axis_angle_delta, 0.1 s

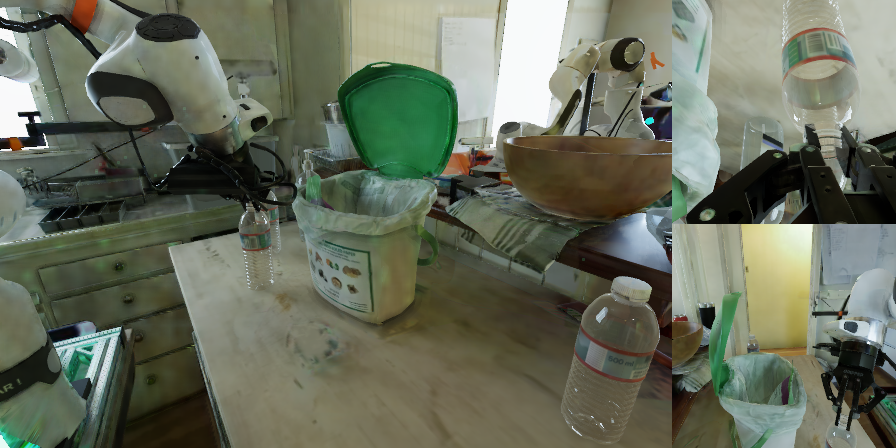R 382 151 187, 28 50 -82, -87 50 0, 19. Camera 290 -511 369, 36 87 -33, 92 -39 -3

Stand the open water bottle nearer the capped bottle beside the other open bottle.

position: 0.0 0.0 0.2; rotation: 0.83 0.24 0.50 0.4; gripper: 1.9
